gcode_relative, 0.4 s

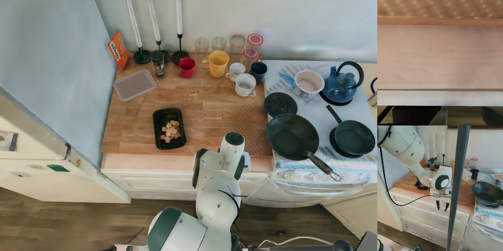R 395 -247 -28, -18 0 -98, 0 -100 0, 46. Camera 107 -83 1108, 45 0 -89, -1 -100 -1

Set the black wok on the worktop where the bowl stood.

G91 G1 X-1.6 Y-25.0 Z58.5 A-2.7 B-4.0 C12.1 S47.6
